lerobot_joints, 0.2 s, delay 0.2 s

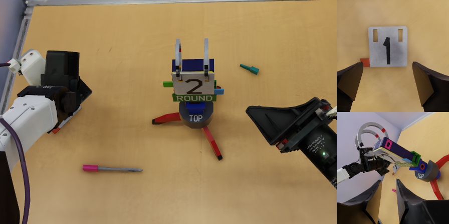R joints 28 60 28 34 -9 56, 295 -80 248, 79 61 1, 36 -45 -82, 25. L joints -3 101 62 -22 -33 -44, 397 362 55, 44 53 -72, 78 -63 1, 83. Camera 2 -2 854, 43 12 -90, 6 -99 -10
{"right_j1.pos": 28.5, "right_j2.pos": 60.5, "right_j3.pos": 28.1, "right_j4.pos": 34.2, "right_j5.pos": -8.6, "right_j6.pos": 55.8, "right_grip.pos": 30, "left_j1.pos": -2.7, "left_j2.pos": 101.0, "left_j3.pos": 62.4, "left_j4.pos": -21.5, "left_j5.pos": -33.5, "left_j6.pos": -44.3, "left_grip.pos": 98}

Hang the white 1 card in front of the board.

{"right_j1.pos": 28.5, "right_j2.pos": 60.5, "right_j3.pos": 28.1, "right_j4.pos": 34.2, "right_j5.pos": -8.6, "right_j6.pos": 55.8, "right_grip.pos": 30, "left_j1.pos": -0.5, "left_j2.pos": 105.1, "left_j3.pos": 61.0, "left_j4.pos": -13.6, "left_j5.pos": -32.1, "left_j6.pos": -41.6, "left_grip.pos": 100}
